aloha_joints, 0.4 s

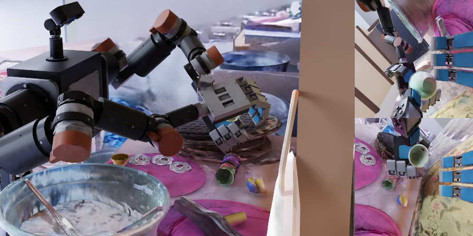R joints -151 -82 -48 72 -40 -40 29, 573 -22 299, -15 66 -74, -99 -14 7, 64, tips -100 -56 141, -118 -138 144, -88 -151 141, -61 -167 137. L joints -43 91 -152 76 -104 -35 5, 563 34 255, -6 -88 47, 17 -47 -87, 35, tips -100 61 138, -101 118 137, -67 122 128, -40 134 121. Camera 894 -1679 825, -27 91 -32, 96 28 0
[-0.749, 1.596, -2.661, 1.322, -1.820, -0.610, 0.082, 0.24, -0.100, 0.061, 0.138, -0.101, 0.118, 0.137, -0.067, 0.122, 0.128, -0.040, 0.134, 0.121, -2.636, -1.432, -0.844, 1.262, -0.691, -0.695, 0.514, 0.45, -0.100, -0.056, 0.141, -0.118, -0.138, 0.144, -0.088, -0.151, 0.141, -0.061, -0.167, 0.137]

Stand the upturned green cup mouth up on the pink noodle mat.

[-0.775, 1.620, -2.616, 1.344, -1.847, -0.550, 0.021, 0.24, -0.100, 0.062, 0.138, -0.101, 0.119, 0.137, -0.067, 0.122, 0.128, -0.040, 0.134, 0.122, -2.618, -1.441, -0.877, 1.269, -0.689, -0.712, 0.539, 0.48, -0.099, -0.057, 0.141, -0.117, -0.137, 0.144, -0.088, -0.151, 0.140, -0.061, -0.167, 0.137]
